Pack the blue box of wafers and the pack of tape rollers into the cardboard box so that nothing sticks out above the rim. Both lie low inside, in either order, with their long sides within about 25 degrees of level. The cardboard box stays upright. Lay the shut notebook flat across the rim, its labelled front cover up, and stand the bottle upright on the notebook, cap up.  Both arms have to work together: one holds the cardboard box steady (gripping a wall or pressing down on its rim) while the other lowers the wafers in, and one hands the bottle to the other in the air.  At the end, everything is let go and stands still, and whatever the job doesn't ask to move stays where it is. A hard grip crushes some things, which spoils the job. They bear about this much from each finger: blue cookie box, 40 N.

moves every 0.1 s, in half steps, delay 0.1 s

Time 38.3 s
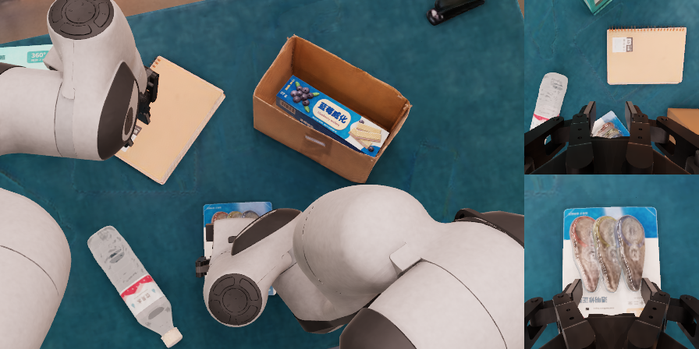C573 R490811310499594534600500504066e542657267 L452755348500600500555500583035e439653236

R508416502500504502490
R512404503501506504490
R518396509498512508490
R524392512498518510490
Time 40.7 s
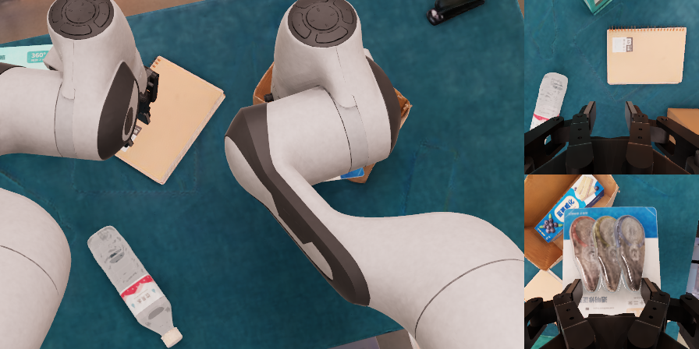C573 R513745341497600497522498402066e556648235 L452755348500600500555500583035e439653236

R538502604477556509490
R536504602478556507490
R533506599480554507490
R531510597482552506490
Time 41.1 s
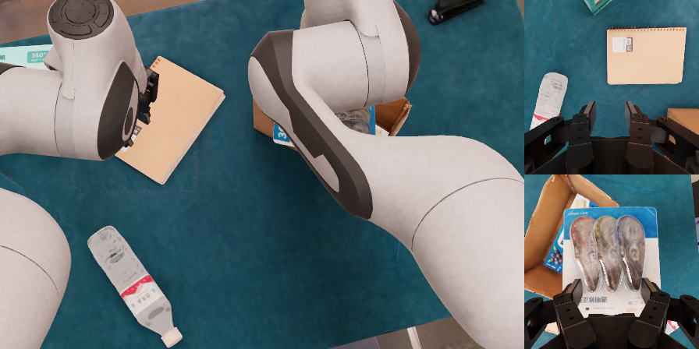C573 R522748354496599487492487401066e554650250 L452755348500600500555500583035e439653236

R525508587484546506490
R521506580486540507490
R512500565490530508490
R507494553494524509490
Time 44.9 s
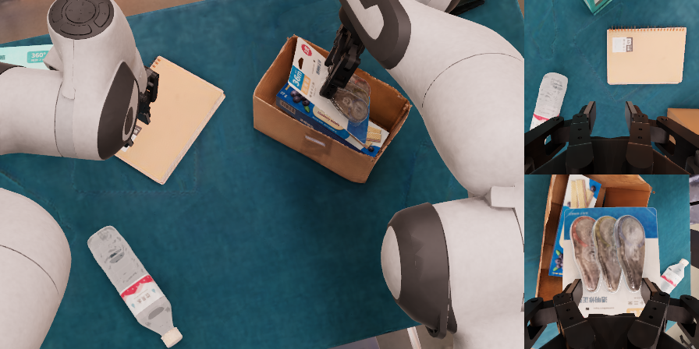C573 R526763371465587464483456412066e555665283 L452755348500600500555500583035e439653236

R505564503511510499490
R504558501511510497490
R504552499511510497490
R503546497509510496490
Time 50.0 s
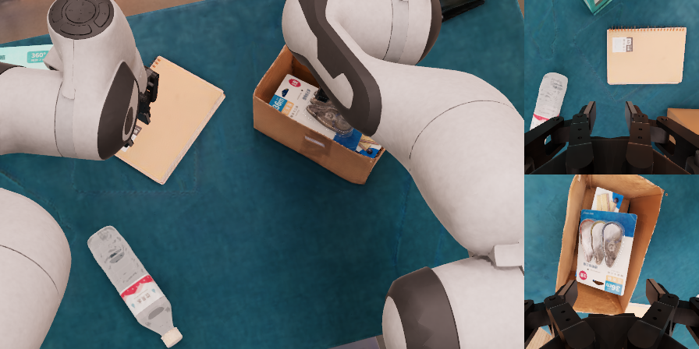C573 R526760372484598489472485405078e553656268 L452755348500600500555500583035e439653236

R501496494
R500496494
R499498496
hold
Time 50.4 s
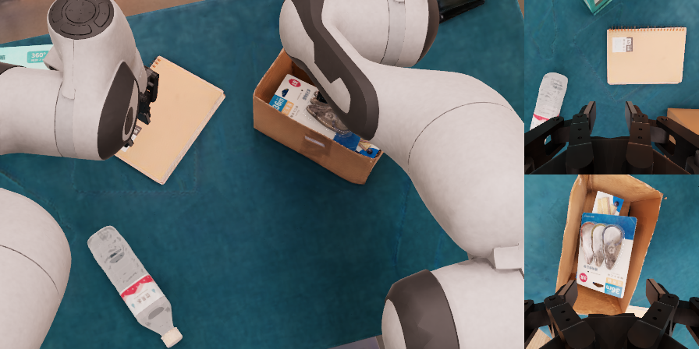C573 R526760371486598489472486405078e553655267 L452755348500600500555500583035e439653236

hold
hold
hold
hold
hold
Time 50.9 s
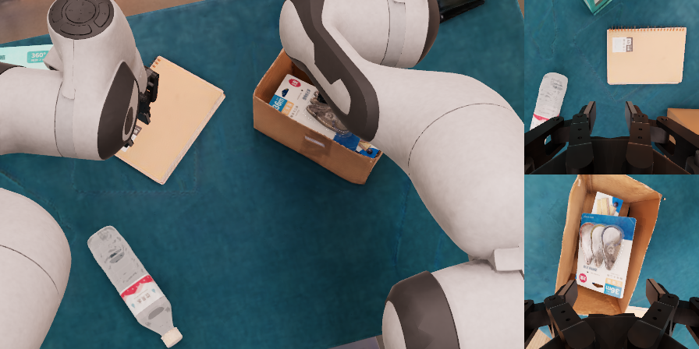C573 R527760371486598489472486405078e553655267 L452755348500600500555500583035e439653236

hold
R500500500500500500460
R500500500500500500460
R500500500500500500460
R500500500500500500460
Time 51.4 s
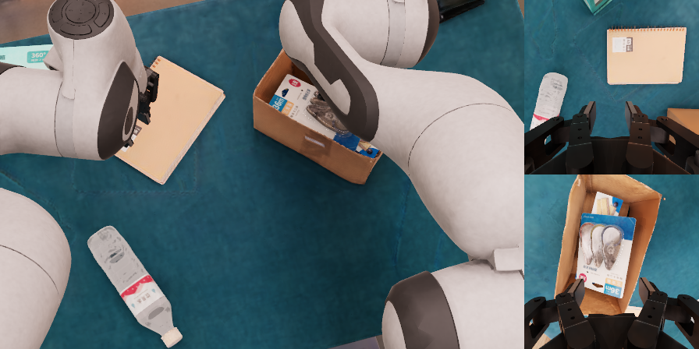C573 R527760371486598489472486405055e553655267 L452755348500600500555500583035e439653236

R500500500500500500460
R500500500500500500462
R500500500500500500473
R500500500500500500489
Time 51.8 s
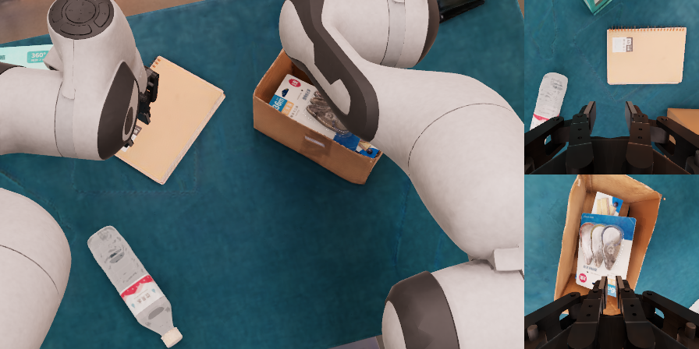C573 R527760371486598489472486405006e553655267 L452755348500600500555500583035e439653236

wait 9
R496504501500502500499
R493510502500504498499
R482530506503510495499
R471548509504514491499
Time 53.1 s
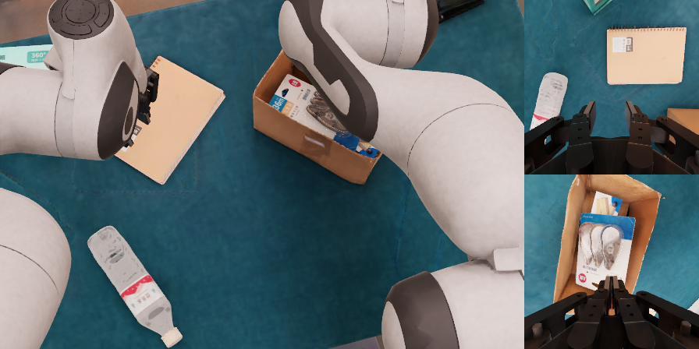C573 R526760371486598489471485405001e552655267 L452755348500600500555500583035e439653236

R461566517507518487499
R453578521510520486499
R450584525512522486499
R452584527512522486499
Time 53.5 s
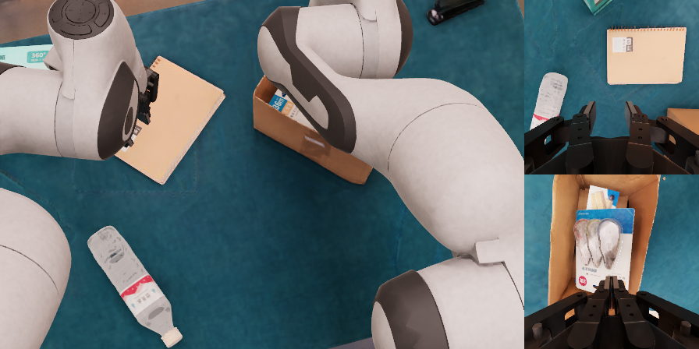C573 R521768371492599492462490408001e550657269 L452755348500600500555500583035e439653236

R456582526511522488499
R458578527511522488499
R471570526510516492499
R481562526507512496499
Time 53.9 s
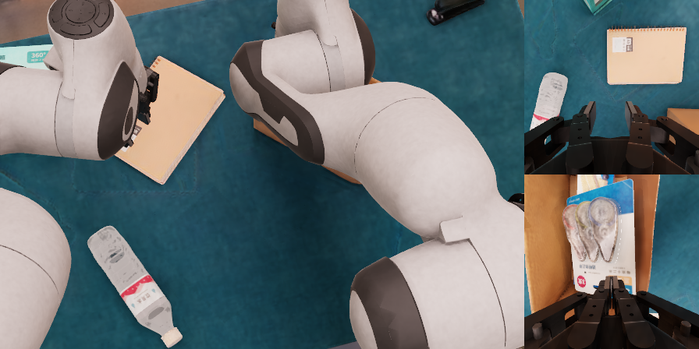C573 R514779372499600497452497412001e546660274 L452755348500600500555500583035e439653236

R494552525507508498499
R503546528504504499499
R505542528
R505540530
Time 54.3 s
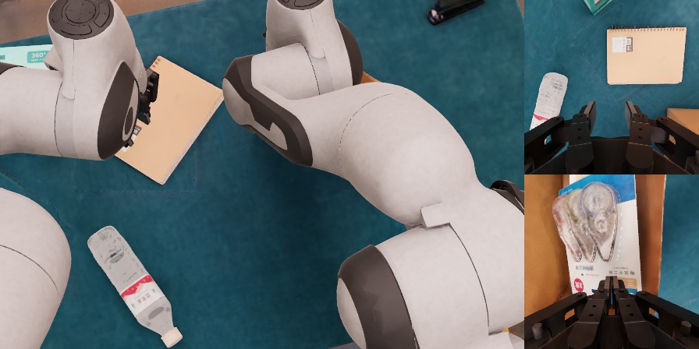C573 R513786373500600498449499414001e543662277 L452755348500600500555500583035e439653236

R506534534
R507528539
R506520541
R504514540
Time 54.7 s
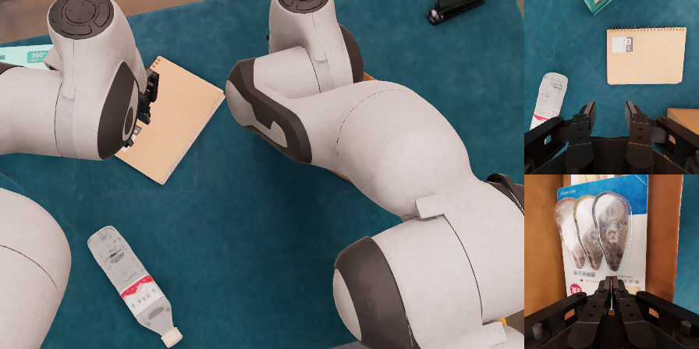C573 R514789374501600498448499414001e543664279 L452755348500600500555500583035e439653236

R501512535
R499510529
R499510527
R500510525
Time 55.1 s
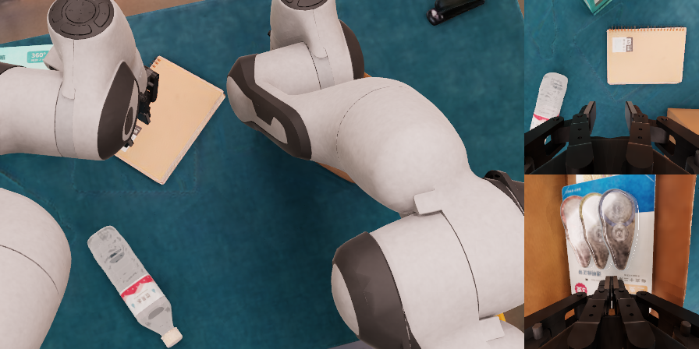C573 R515790376501600499448499415001e543665280 L452755348500600500555500583035e439653236

R498502522
R498492516
R498462508
R496432501
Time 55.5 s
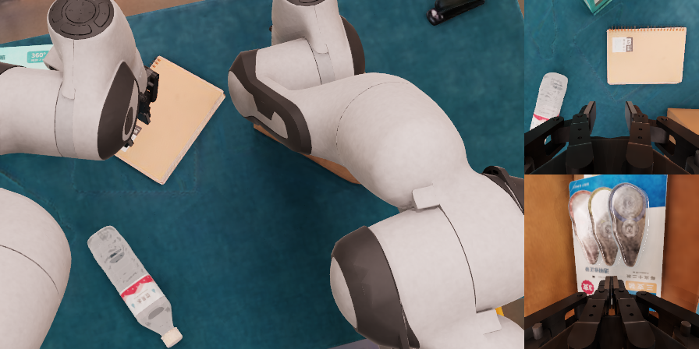C573 R515790379501600500448500415001e543665281 L452755348500600500555500583035e439653236

R504406491
R514388479
R534384463
R554390450
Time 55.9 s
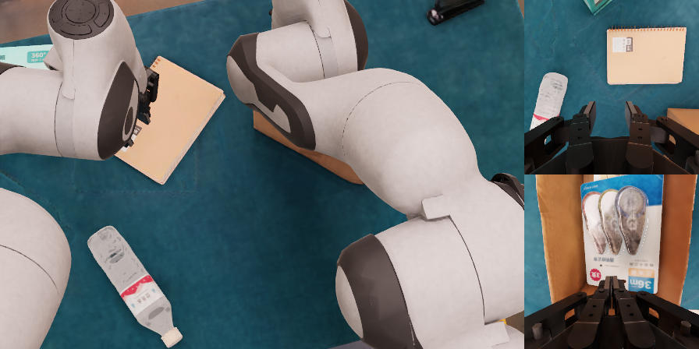C573 R515779381500600501448501414001e544663278 L452755348500600500555500583035e439653236

R565404440
R571418431
R556442434
R539458442
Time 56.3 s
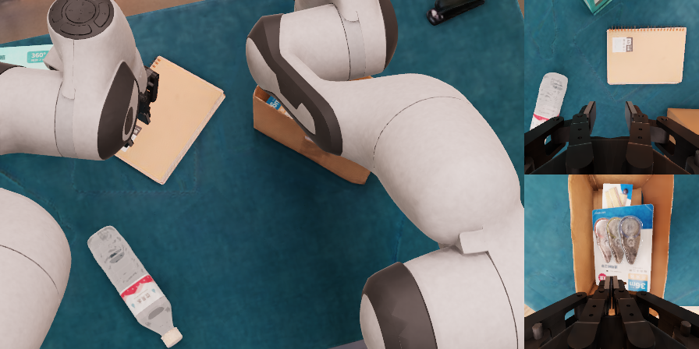C573 R524766378500600501448501415001e548657270 L452755348500600500555500583035e439653236

R521476452
R510488459
R506496467
R504496468
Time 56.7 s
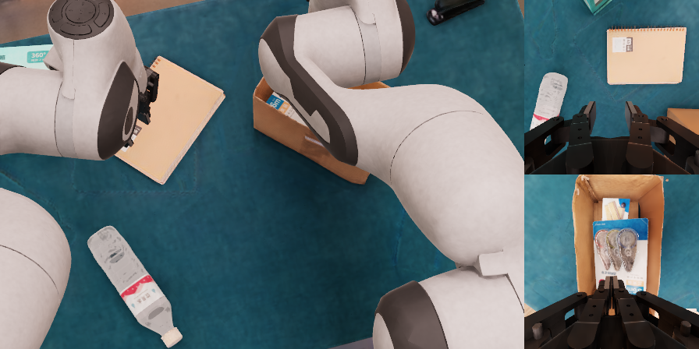C573 R527762375500600501448501415001e550655266 L452755348500600500555500583035e439653236

R505496470
R505494472
R504492474
R503492480
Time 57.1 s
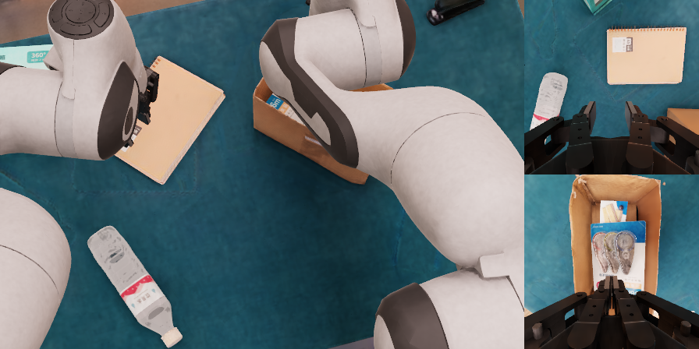C573 R527762374500600500448500414001e551655265 L452755348500600500555500583035e439653236

R501492488
R500496494
hold
R497504503
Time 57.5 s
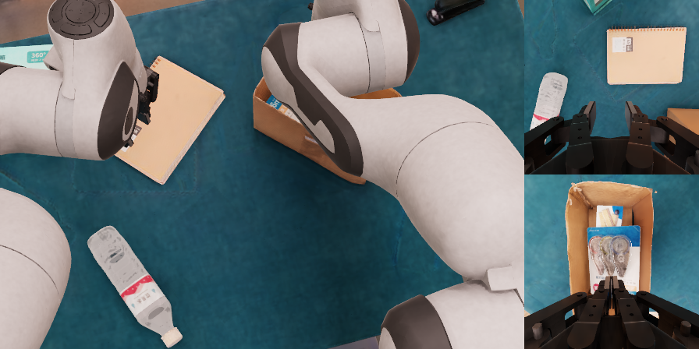C573 R528761371500600500449500414001e551654263 L452755348500600500555500583035e439653236

R497504503
R497504505
R497504505
R497504505
R497504505
R497504505
R499504506
R499504506
R499502506
R499500506
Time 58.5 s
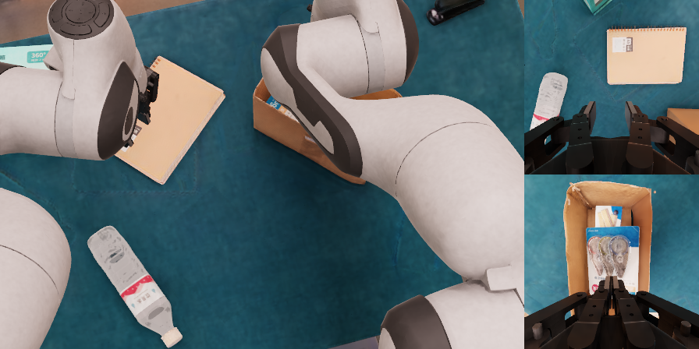C573 R527762371500600499449500414001e551654263 L452755348500600500555500583035e439653236

R499498506
R499498506
R499498506
R499500504
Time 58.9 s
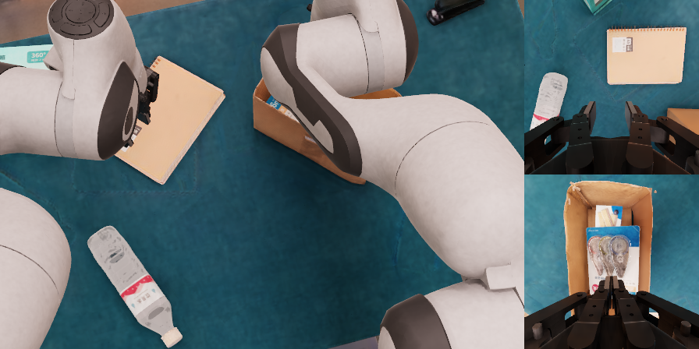C573 R527761371500600500449500414001e551654263 L452755348500600500555500583035e439653236

hold
hold
hold
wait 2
L500502502500504500540
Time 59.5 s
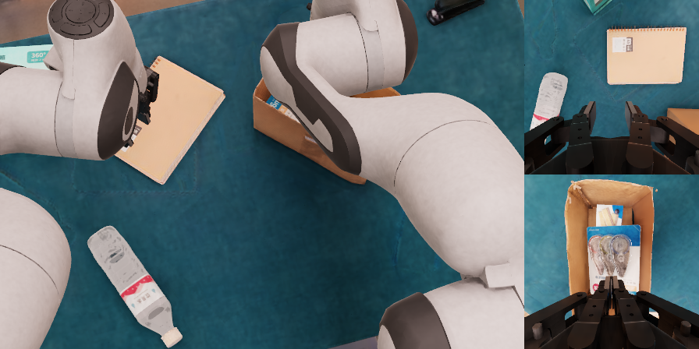C573 R527762371500600500449500414001e551654263 L452755348500600500555500583035e439653236

L499504504500506500540
L495514513500524500540
L492522523500540500537
L486536538502564500525
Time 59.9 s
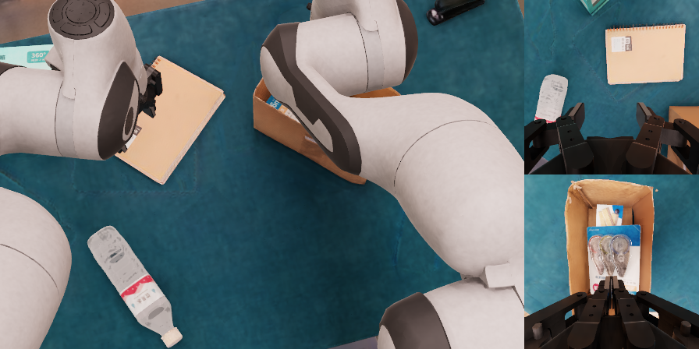C573 R527762371500600500449500414001e551654263 L452756349500600499561500580066e439653237

L479546550502582500513
L473554559502594500500
L467558564500600502500
L467558566500602502500
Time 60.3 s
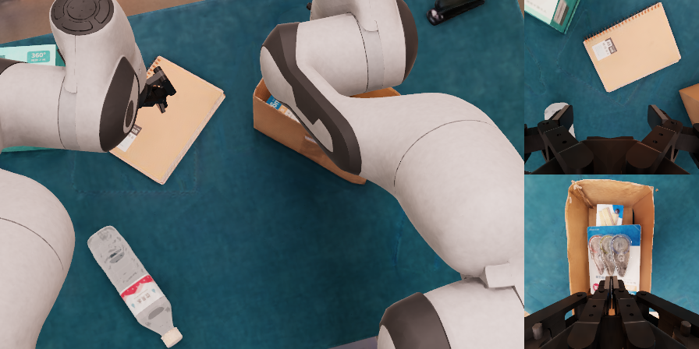C573 R527762371500600500449500414001e551654263 L450762354501600500588499548085e439656243

L470556569501604502500
L472554569501604502500
L475554568502606500500
L473552567502606500500
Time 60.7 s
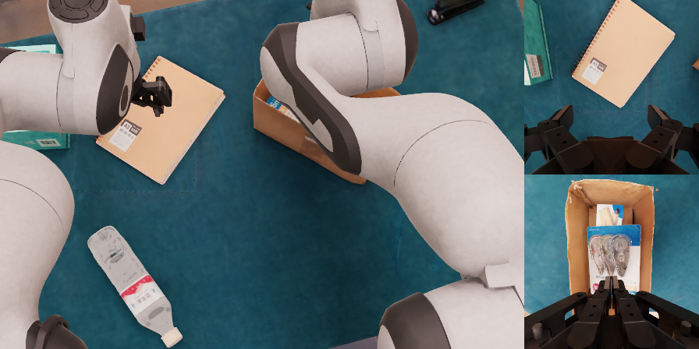C573 R527762371500600500449500414001e551654263 L446771362501600499600499495085e437661253

L473552567502606500500
L472552569502606500500
L472552569502604500500
L474552570502604500500
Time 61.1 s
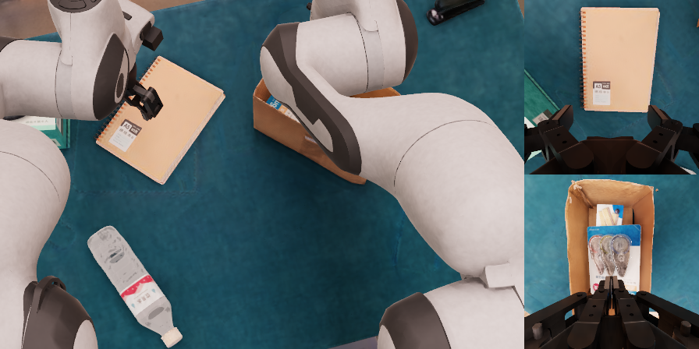C573 R527762371500600500449500414001e551654263 L443780370500600499582499443085e434668262

L474552570502604500500
L474550572502606499500
L474550572502606499500
L474550572502606499500
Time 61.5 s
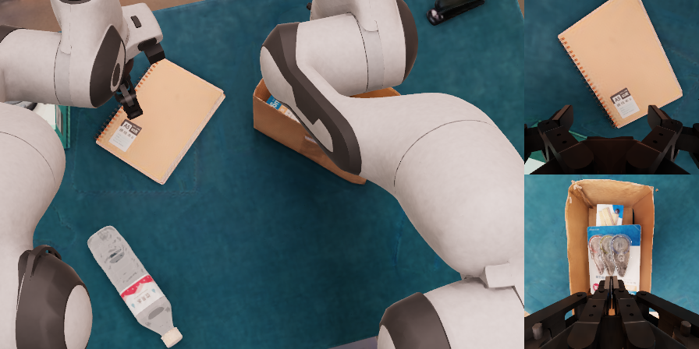C573 R527762371500600500449500414001e551654263 L440788378500600499540499408085e430677270

L472550569502604499500
L475548568500602500500
L475546568500600500500
L476536562500588500500
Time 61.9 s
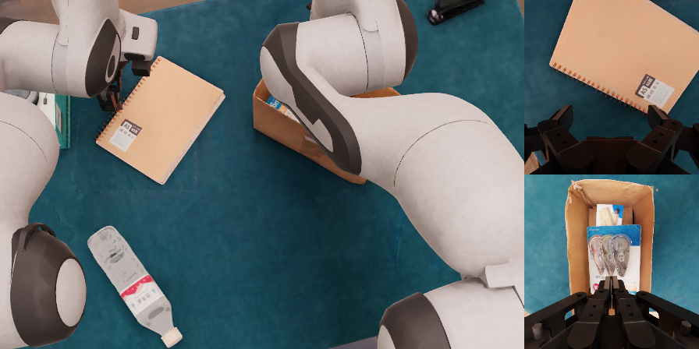C573 R527762371500600500449500414001e551654263 L437797386500600499485499401085e427687277

L479530557500574498500
L483516543502552499500
L486504531502534499500
L488494522502518500500
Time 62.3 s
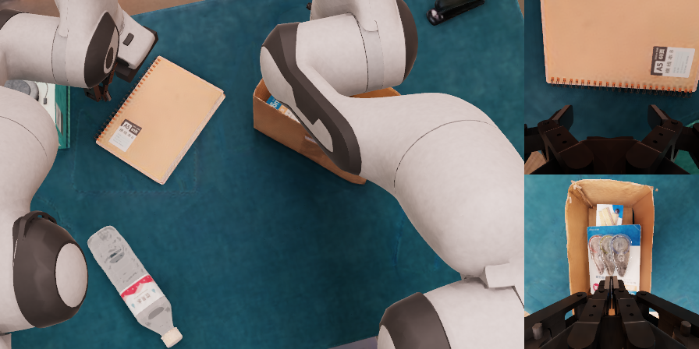C573 R527762371500600500449500414001e551654263 L435803392500600499451499413085e425697282

L490488514500510500500
L493484511
L493486511
L494488509
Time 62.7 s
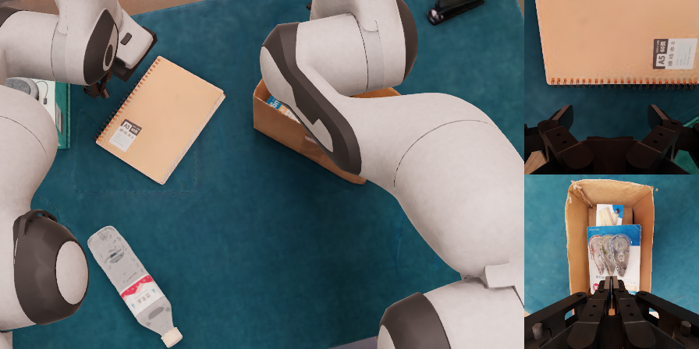C573 R527762371500600500449500414001e551654263 L434804394500600499447499415085e424699282

L492490508
L494492507
L495494505
L497498503
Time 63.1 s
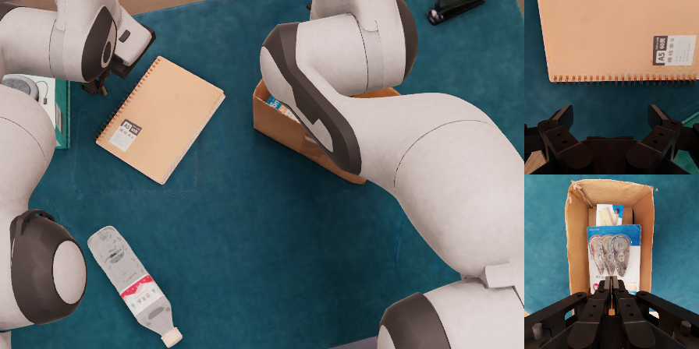C573 R527762371500600500449500414001e551654263 L434802394500600499446499416085e424699282

hold
hold
hold
hold
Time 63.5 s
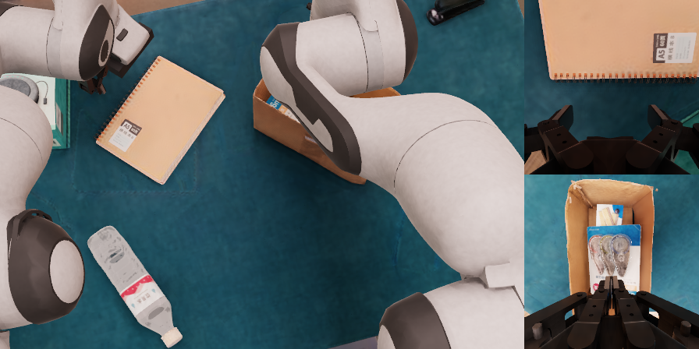C573 R527762371500600500449500414001e551654263 L433802395500600499446500416085e423700283

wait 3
L500500500
L500504500
L498514501
L497526503
L497538505
L496548509
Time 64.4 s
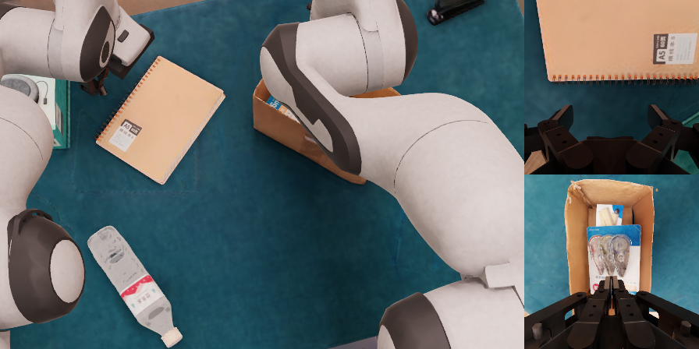C573 R527762371500600500449500414001e551654263 L433804394500600499445499416085e423700283

L497548512
L497544514
L497536514
L499528512
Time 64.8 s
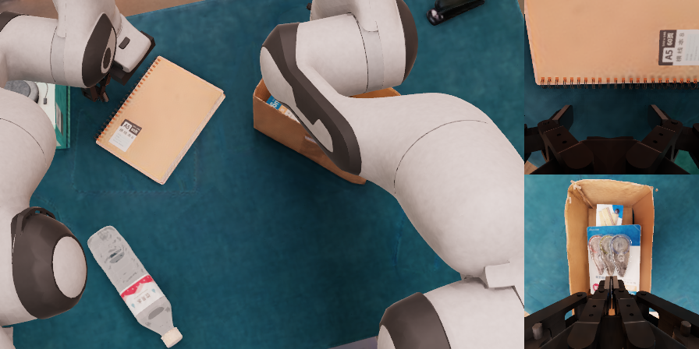C573 R527762371500600500449500414001e551654263 L433811394501600498446498416085e423704284

L499522512
L499518510
L499516510
L499514510
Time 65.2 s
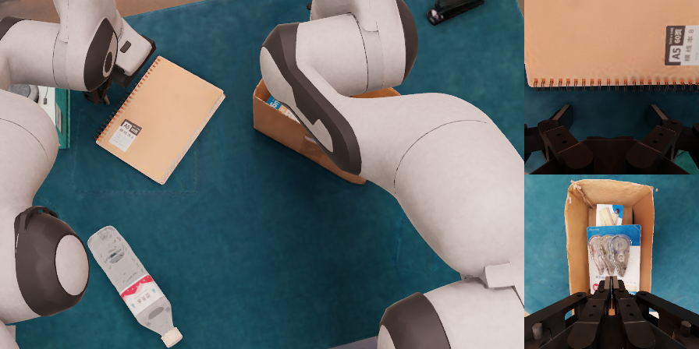C573 R527762371500600500449500414001e551654263 L433814394501600498446499416085e423707285

L499510510
L499510510
L498510510
L498510510
L498510510
L499510510
L500510508
L499508506
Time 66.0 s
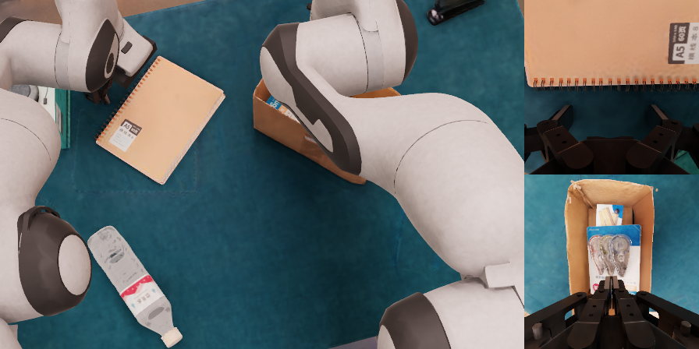C573 R527762371500600500449500414001e551654263 L433814395500600499445499416085e424707285

L499506504
L499506504
L500506502
L500506502
L500506502
L500506502
L500506502
L500506502
L500506502
L500506502
L500498502
L500492502
L500492502
